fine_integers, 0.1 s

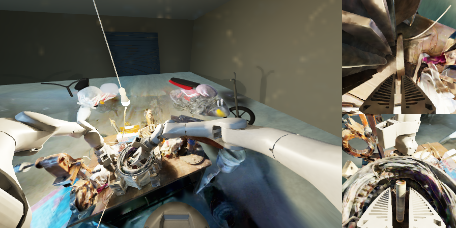R 423 299 122, -5 65 -75, 100 8 0, 49. L 405 452 21, -12 -14 -98, -70 72 -2, 15. Base. Camera 51 27 760, 83 1 -56, 0 -100 -1
42335,29851,12157,-17277,-18640,-6483,4891,40474,45212,2076,11166,-27505,1308,1540,0,0,0

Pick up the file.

42401,29722,12101,-17318,-18665,-6480,5042,39925,45272,1912,11186,-27481,1317,0,-1,2,2
